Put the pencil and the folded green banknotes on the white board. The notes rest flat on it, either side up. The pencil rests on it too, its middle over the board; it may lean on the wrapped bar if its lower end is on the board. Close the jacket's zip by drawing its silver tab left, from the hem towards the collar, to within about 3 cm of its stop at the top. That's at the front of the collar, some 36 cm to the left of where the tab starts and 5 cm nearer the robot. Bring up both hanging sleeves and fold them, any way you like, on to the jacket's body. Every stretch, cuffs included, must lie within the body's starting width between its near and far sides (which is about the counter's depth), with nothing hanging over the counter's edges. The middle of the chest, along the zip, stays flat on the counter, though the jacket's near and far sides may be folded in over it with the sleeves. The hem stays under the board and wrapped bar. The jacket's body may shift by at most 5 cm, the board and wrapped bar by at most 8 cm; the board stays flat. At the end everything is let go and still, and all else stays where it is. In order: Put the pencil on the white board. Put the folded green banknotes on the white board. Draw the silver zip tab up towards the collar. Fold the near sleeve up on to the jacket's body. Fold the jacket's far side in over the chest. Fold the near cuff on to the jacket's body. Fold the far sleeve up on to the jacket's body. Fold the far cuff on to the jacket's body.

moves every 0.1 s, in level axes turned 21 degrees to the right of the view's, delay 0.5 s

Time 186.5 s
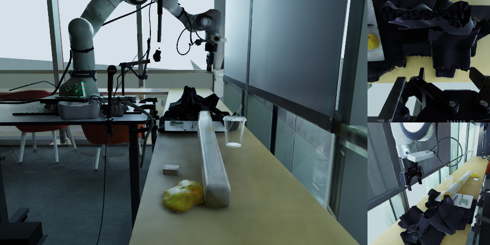C539 R504599537492600496465501594085e426497461

hold
hold
hold
hold
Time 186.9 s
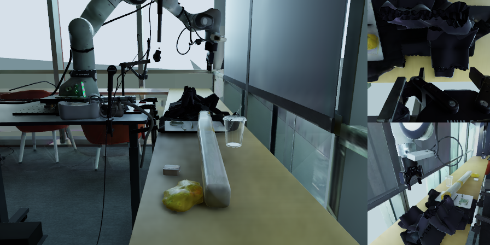C539 R504598538492600497465500594085e425497461

hold
R513509506502500496465
R524517512504500491465
R533524516505500487468
R537531517505500485478
R538534518504500484488
R537533518504501484500
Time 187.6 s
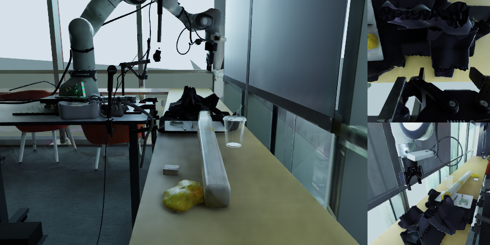C539 R504598538493600497465500594082e426497462

R537534518504501485500
R536535519504501485500
R534533518503501486500
R530538516502501489500
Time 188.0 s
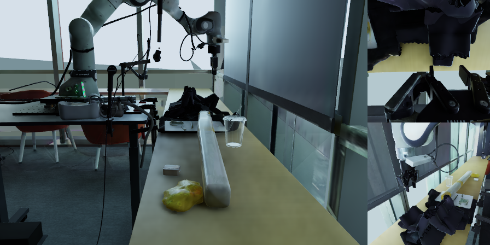C539 R513603543503600503465498594051e427500463

R526543514502501492500
R523542513502501495500
R522545512501501495500
R523546512501501495500
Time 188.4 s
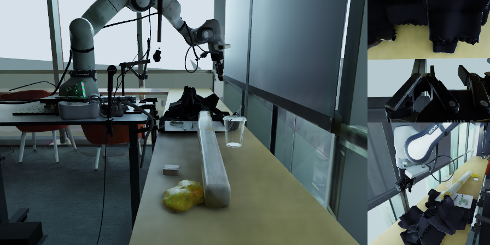C539 R523612547518598508464499593049e429506466

R521543511501501495500
R520546511501502495500
R518548510501502495500
R516540510501501496500
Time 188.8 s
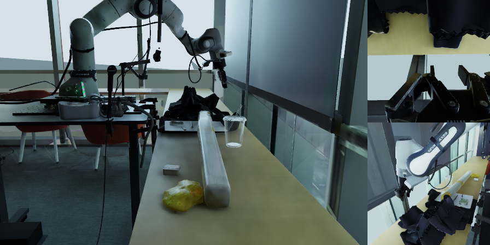C539 R528625549524597510464499593049e432517469

R513538508501501496500
R511534507502501496500
R509531505501501496500
R508524504501501496500
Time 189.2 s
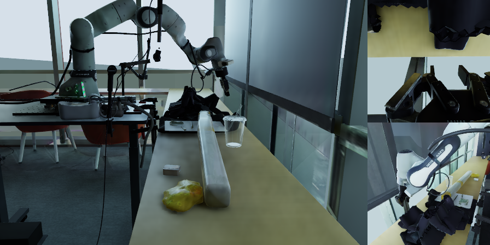C539 R532635550526596510464500593049e434526471

R507521504501501497500
R506518504501502497500
R506517503501502497500
R505516503501502497500
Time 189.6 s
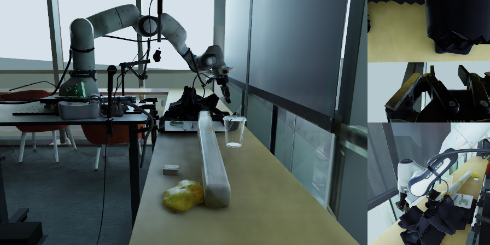C539 R533646552527596511464499593049e435537473

R505516502501501497500
R505516502500501497500
R505516501500501497500
R505515502500502497500
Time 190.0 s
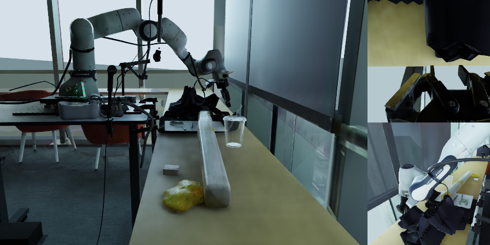C539 R534651552528595511464499593049e435542473

R504511502
R505508502
R505506501
R505505500
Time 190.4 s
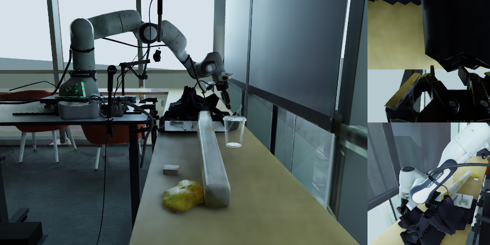C539 R534654552528595511464500593049e435545473

R504506500
R503506500
R502504500
R502502501
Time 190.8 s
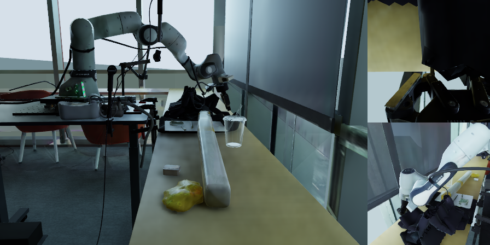C539 R534656552529595511464500593049e434547474

hold
hold
hold
hold
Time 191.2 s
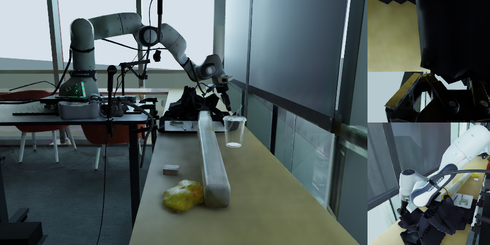C539 R534657552530595511465501594049e434549474

hold
R498500499
R498500499
R498500499
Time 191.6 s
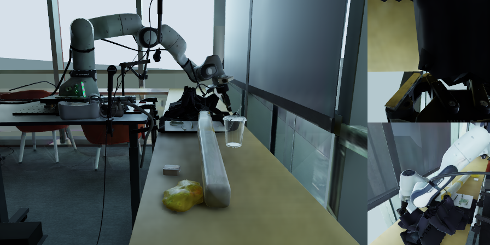C539 R535658553531594511466500594049e434550474

R498500499
R498500499
R498500499
R498500499
R498500499
R498500499
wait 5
R499501499
R498504498500500501500
R498505498
R497507499
R498508499500500501500
R498508499
R498510499
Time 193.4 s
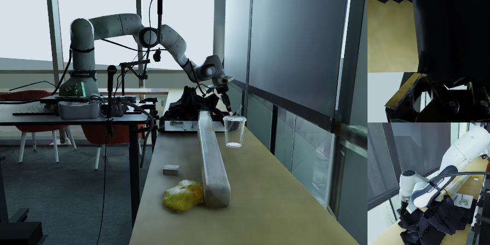C539 R535658553531595511466500594049e434550474

R498511499500500501500
R499511499
R499512500
R499513500500500501500
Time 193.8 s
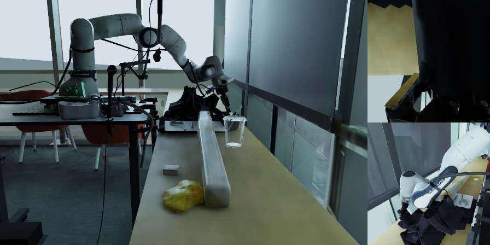C539 R534660552530595511465500594049e434550474

R500513500
R501510501
R502509501
R502509501
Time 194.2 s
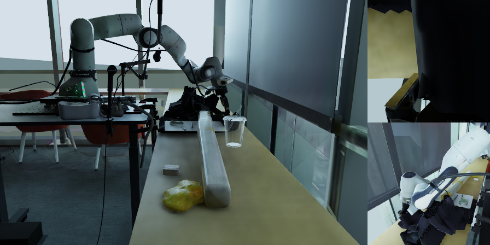C539 R532661552529595510465501594049e434551474

R502508501
R502508501
R502507501
R502506502
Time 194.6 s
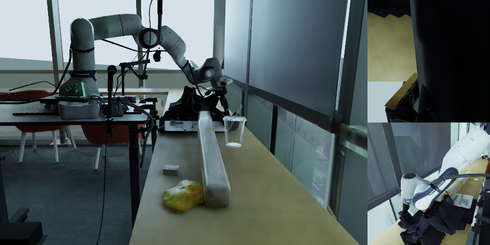C539 R532662551529595510465501594049e434551474

R502504501
R501503501
R500502501
R500502501
R499502501
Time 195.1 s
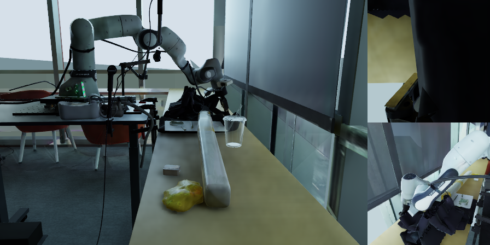C539 R532664551528595510466501594049e434553473

R499502501
R499502501501499501460
R499502501501499501460
R499502501500499501460
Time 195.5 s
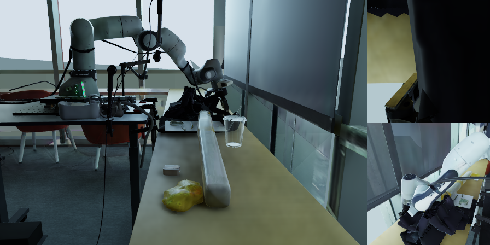C539 R533664551529595510466501594049e434554473

R499502500500499500463
R499502501500499500473
R499502501500498500481
R499502501500498500481
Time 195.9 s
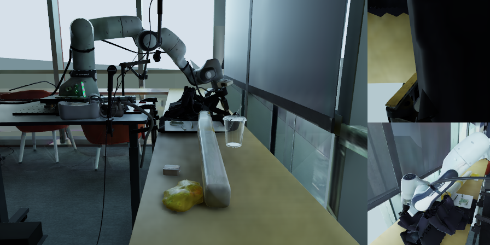C539 R533664552528595510466500594037e434554473

R499502501500499500481
R500502501
R500502501
R499502501
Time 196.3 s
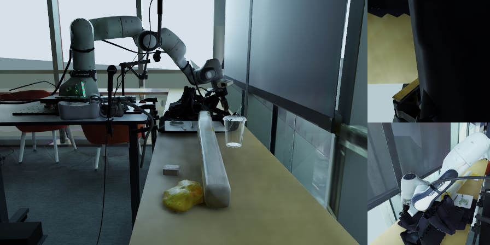C539 R533664551528596510466500594019e434554473

R499502501
R499501501
R500501501
R499501501
R499501501
R499502501
R499501501
R499501501
R499501501
R504491503501499497490
R508480504502499495490
R512469505503499492490
R515459506504499490490
R513449505504499490490
R511442505503500490490
R507436503503500490490
R503433502503501490490
R496433499503501490490
R490433497503501491490
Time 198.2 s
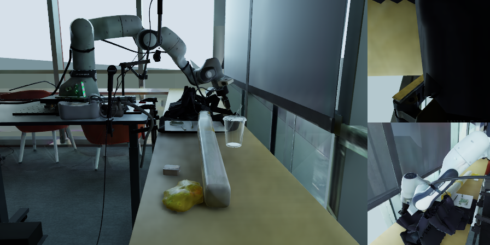C539 R536660553533593513465499594020e434552473

R481434494503501492490
R475434492503501492490
R468437489504501493490
R463440487504501493490
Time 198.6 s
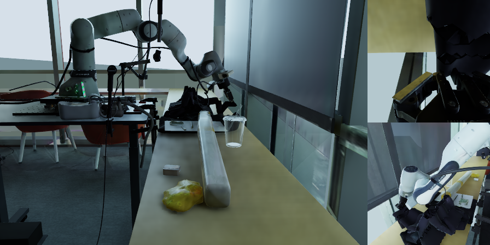C539 R541647554542589516465500594020e434541474

R457447484505500493490
R452453482505500492490
R455462483505500493490
R461469485505501495490
